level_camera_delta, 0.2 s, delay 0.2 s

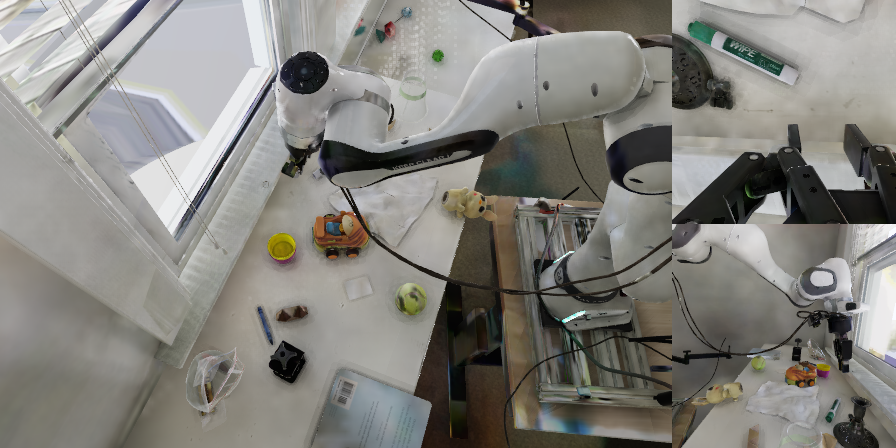R -73 811 560, -8 97 23, -42 17 -89, 38. Camera 915, 0 89 45, 100 0 0

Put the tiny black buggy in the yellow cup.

R530536585510514510501
